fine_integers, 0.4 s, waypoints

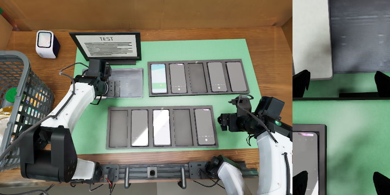R 200 -331 94, 33 1 -94, 0 -100 0, 89. L 360 202 72, 31 -3 -95, -6 -100 1, 90. Camera 66 32 791, 33 -1 -94, -3 -100 0
20004,-33134,9435,-30918,-44,-5300,8872,36041,20227,7247,30819,-837,4968,9024

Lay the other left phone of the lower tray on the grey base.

20007,-33130,9432,-30928,-36,-5295,8870,24076,10058,8449,30994,-165,5469,9146
